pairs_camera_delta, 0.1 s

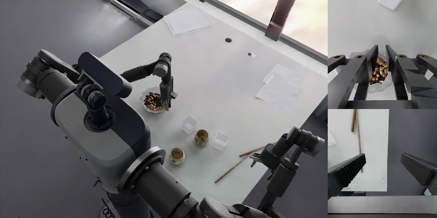R 428 280 1165, -4 58 81, 72 58 -38, 75. L 21 -11 1414, 4 63 77, -45 70 -55, 17. Camera 1240, 0 -57 -82

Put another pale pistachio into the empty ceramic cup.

R: rotation rx=+0.0 ry=-0.1 rz=+0.0 | L: position x=-38 y=-62 z=+43 rotation rx=+4.5 ry=-10.0 rz=-8.6 grip=+3
